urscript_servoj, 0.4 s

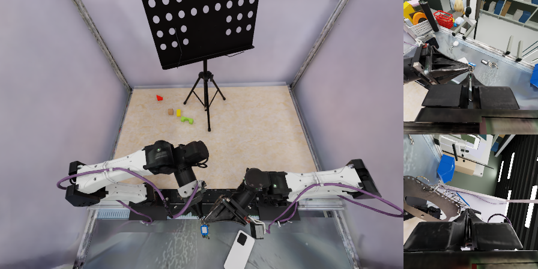R joints 90 51 32 13 -48 -110, -99 14 298, -75 66 -5, -21 -16 96, 3. L joints -74 70 72 -63 72 54, -81 46 299, -88 -40 -27, -44 90 9, 2. Camera -111 19 860, 48 3 -87, 0 -100 -4
servoj([1.5660, 0.8985, 0.5570, 0.2344, -0.8396, -1.9188]) # right
rq_move(245) # right
servoj([-1.2997, 1.2171, 1.2642, -1.1069, 1.2489, 0.9437]) # left
rq_move(249) # left

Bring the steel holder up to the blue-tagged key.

rq_move(255) # right
servoj([-1.3059, 1.2189, 1.2756, -1.0989, 1.2461, 0.9259]) # left
rq_move(255) # left
